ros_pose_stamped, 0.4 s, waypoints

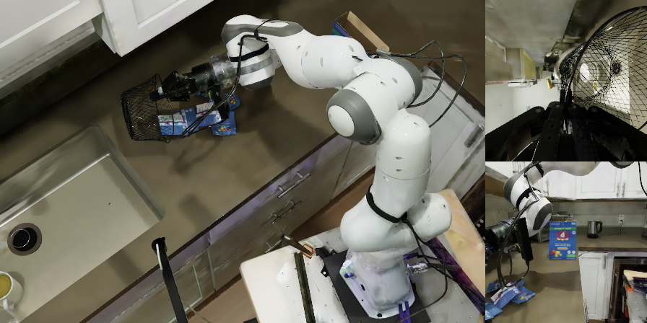R 552 417 204, 5 98 -17, 1 -17 -99, 3. Camera -312 486 1575, 40 -15 -90, -34 -94 0
pose: {position: {x: 0.5524, y: 0.4175, z: 0.2044}, orientation: {x: -0.765, y: 0.013, z: -0.020, w: 0.644}}
gripper: {position: 0.0033}

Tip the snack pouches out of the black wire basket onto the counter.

pose: {position: {x: 0.5555, y: 0.4851, z: 0.1859}, orientation: {x: -0.753, y: 0.028, z: -0.024, w: 0.657}}
gripper: {position: 0.0005}
